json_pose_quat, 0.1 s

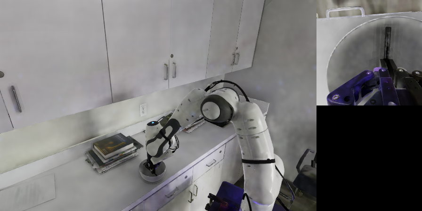R 566 -42 39, -1 1 -100, 35 94 0, 9. Camera 46 676 859, 52 -77 -38, -83 -56 0
{"arm": {"position": [0.566, -0.042, 0.039], "rotation": [0.005, -0.179, -0.984, -0.002], "gripper": 0.009}}

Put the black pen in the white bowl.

{"arm": {"position": [0.569, -0.042, 0.038], "rotation": [0.002, -0.180, -0.984, 0.001], "gripper": 0.024}}
